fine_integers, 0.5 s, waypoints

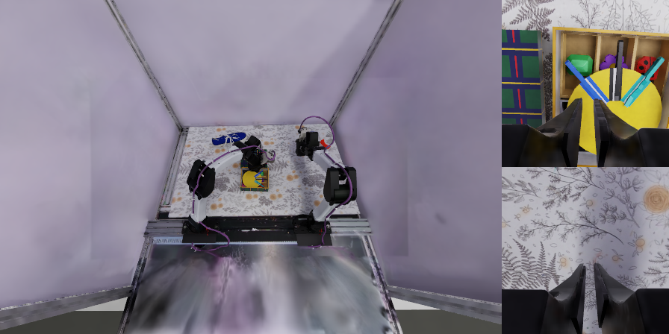R 440 -267 106, 71 16 -69, 19 -98 -4, 10. L 313 -16 98, -2 -55 -84, -100 -1 3, 10. Camera -169 10 958, 50 2 -86, 0 -100 -2
44041,-26741,10590,-27823,-2403,-11837,1005,31280,-1601,9845,18974,-18668,5368,1036

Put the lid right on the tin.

44306,-23178,8759,-25140,-5970,-12056,1036,36013,4626,11000,17379,-17752,7287,1014
